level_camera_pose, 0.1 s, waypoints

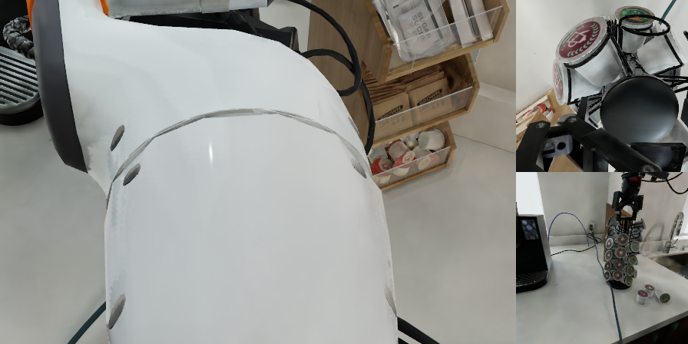R -30 574 495, 0 100 0, -98 0 19, 88. Camera 898, 1 82 57, 100 -1 0
R493644374500600500402500519088

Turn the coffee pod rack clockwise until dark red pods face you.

R492644374500600500402500519088
